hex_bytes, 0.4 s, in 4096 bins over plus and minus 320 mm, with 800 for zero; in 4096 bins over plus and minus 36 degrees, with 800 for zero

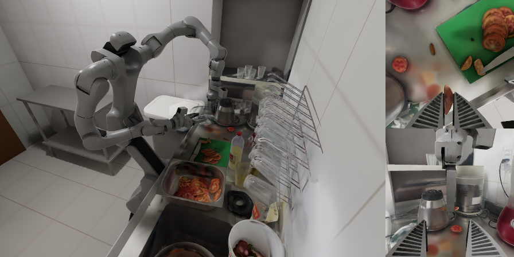R 58 654 1097, 75 18 64, 65 0 -76, 72. L 144 657 1163, -1 100 2, -77 0 -64, 16. Camera 878, 0 56 83, 100 0 0

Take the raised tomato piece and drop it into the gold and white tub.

80F7F893F7F47F07DA6E1800800800800800800E05
